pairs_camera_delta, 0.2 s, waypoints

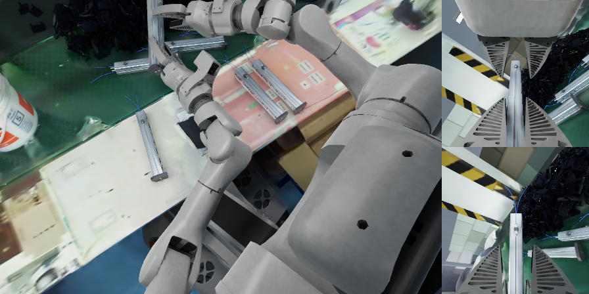R -155 -360 779, -82 -22 52, 52 10 85, 61. L -173 -287 780, -53 -75 40, 52 9 85, 37. Base. Camera 834, 0 -36 -93

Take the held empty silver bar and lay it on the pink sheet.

R: position x=-18 y=-4 z=+9 rotation rx=-0.1 ry=-0.1 rz=-0.5 grip=+1 | L: position x=+0 y=+0 z=+0 rotation rx=+0.0 ry=+0.1 rz=-0.1 grip=-37 | base forward=+0 left=+0 turn_left=+0.0
